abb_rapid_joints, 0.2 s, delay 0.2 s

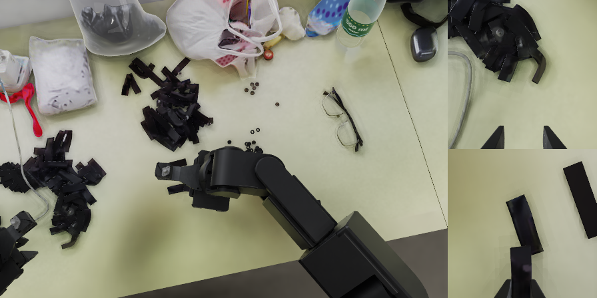R joints -44 14 43 -64 -41 43 75, 504 -57 35, 9 33 -94, 95 -31 -2, 12. L joints 56 -55 -73 89 65 -27 -55, 448 257 96, 19 -32 -93, -87 -49 -1, 26. Camera 328 -66 926, 26 -6 -96, -21 -98 0
T_ROB_R: MoveAbsJ [-44.1,14.1,42.9,-63.9,-40.6,43.5,74.6], vmax, fine, tool0;
T_ROB_R: g_MoveTo 12.4;
T_ROB_L: MoveAbsJ [56.3,-55.4,-73.1,88.5,65.1,-27.1,-54.9], vmax, fine, tool0;
T_ROB_L: g_MoveTo 25.8;

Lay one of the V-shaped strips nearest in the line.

T_ROB_R: MoveAbsJ [-45.7,14.2,48.3,-64.3,-42.0,54.1,70.3], vmax, fine, tool0;
T_ROB_R: g_MoveTo 9.8;
